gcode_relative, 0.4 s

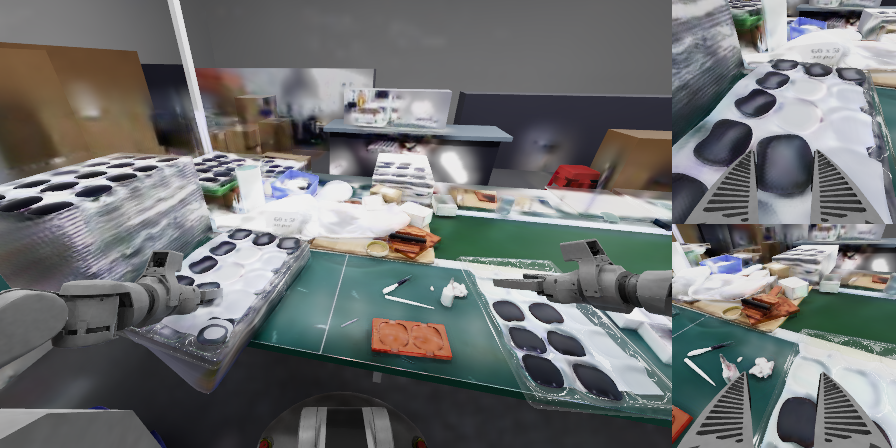R 313 -447 127, 77 25 -59, 27 -96 -6, 91. L 291 369 104, 77 1 -64, 0 -100 -1, 75. Base. Camera -236 24 613, 87 0 -50, 0 -100 0

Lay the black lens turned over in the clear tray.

T1 G91 G1 X0.4 Y3.3 Z3.5 A0.0 B-0.8 C0.4 S92.2
T2 G91 G1 X1.0 Y1.2 Z9.5 A-0.1 B-0.1 C0.1 S61.9
